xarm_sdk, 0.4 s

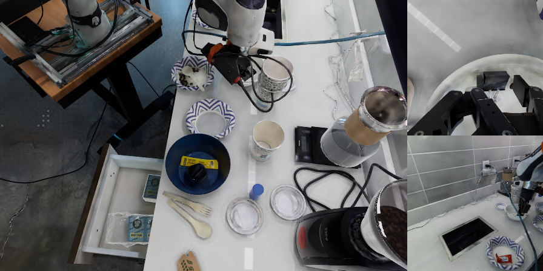R 611 166 27, -9 17 -98, -98 16 12, 42. Camera 924 -353 723, -31 34 -89, 75 66 0
arm.set_servo_cartesian([611.1, 165.8, 26.5, 173.0, 8.5, -100.3])
arm.set_gripper_position(403)

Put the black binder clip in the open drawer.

arm.set_servo_cartesian([612.0, 168.4, 22.7, 174.3, 7.9, -101.1])
